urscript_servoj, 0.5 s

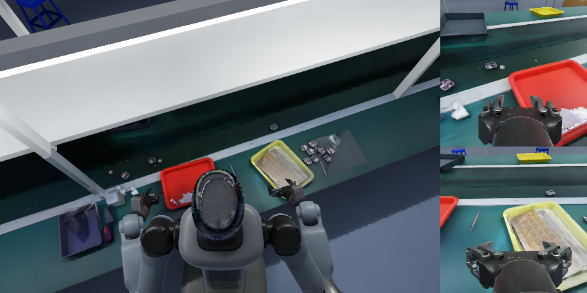R joints -111 61 60 136 27 -38 -22, 325 -284 115, 72 27 -64, 34 -94 -1, 103. L joints 112 -79 -69 -138 -22 41 28, 294 343 108, 76 -11 -64, -10 -99 4, 57. Camera -168 -18 1362, 50 2 -87, 0 -100 -2
servoj([-1.9407, 1.0708, 1.0461, 2.3815, 0.4715, -0.6601, -0.3891]) # right
rq_move(0) # right
servoj([1.9581, -1.3730, -1.2098, -2.4028, -0.3806, 0.7090, 0.4932]) # left
rq_move(115) # left

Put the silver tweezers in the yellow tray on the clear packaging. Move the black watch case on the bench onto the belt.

servoj([-1.6624, 0.5872, 0.6564, 2.3279, 0.8578, -0.7248, 0.0433]) # right
servoj([2.0891, -1.1180, -1.0584, -2.4594, -0.9064, 0.7254, -0.2320]) # left
rq_move(123) # left
